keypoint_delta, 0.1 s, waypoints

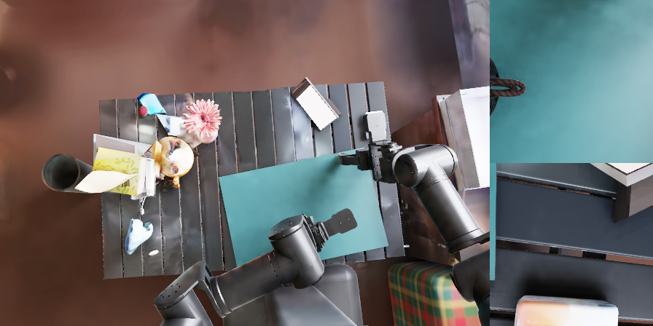R 333 1253 197, -14 96 24, 98 9 20, 79. L 190 1198 -21, 24 96 12, 42 1 -91, 14. Camera 1257, 0 99 13, 100 0 0

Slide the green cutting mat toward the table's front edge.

R487502496505501501496500499 L456504488492499520498500491
